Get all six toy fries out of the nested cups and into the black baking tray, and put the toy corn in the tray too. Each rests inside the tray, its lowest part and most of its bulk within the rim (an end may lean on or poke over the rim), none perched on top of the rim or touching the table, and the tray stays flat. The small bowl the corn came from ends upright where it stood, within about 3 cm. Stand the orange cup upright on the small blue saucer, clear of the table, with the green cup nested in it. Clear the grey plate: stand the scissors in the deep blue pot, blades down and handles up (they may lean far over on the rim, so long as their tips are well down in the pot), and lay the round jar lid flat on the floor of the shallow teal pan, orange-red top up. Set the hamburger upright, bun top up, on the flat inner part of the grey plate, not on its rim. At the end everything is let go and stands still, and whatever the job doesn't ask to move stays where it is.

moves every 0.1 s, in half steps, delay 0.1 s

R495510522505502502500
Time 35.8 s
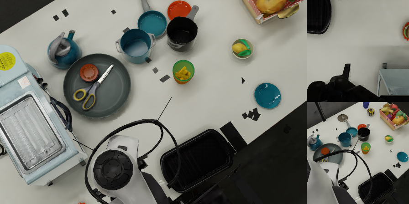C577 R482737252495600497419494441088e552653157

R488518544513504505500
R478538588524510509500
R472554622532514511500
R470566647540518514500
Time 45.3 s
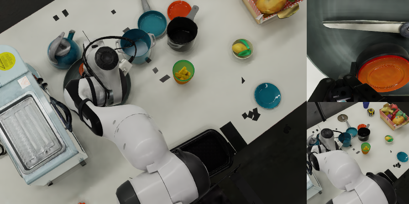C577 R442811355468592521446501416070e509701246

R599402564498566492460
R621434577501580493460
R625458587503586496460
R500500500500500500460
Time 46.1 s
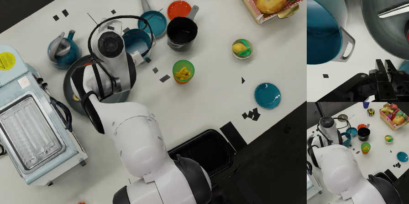C577 R458794369481592534419505441004e508695243

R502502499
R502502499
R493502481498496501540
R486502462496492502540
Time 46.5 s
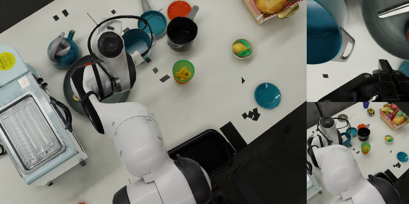C577 R458794369481592534420505441001e508695243

R472500431492486502540
R462492407490482502540
R463484398490482502540
R470480399490484502540
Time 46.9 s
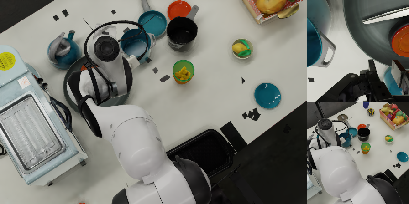C577 R453796361479593529424503435032e508693241

R481480414492488502540
R491484429494490501540
R501488451496494502534
R504492467498496501525
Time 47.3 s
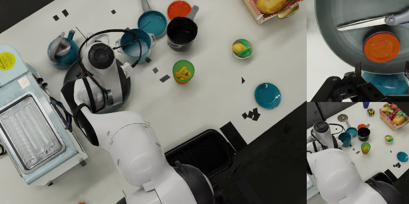C577 R448795352476594524428500430066e508687238

R507492477498498501517
R506492484501500502508
R505492487
R505492487
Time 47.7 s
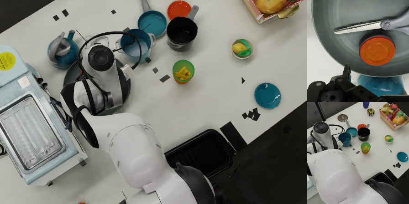C577 R449795350476594524429500430087e509685237

R503492488
R502492490
R500494496
hold
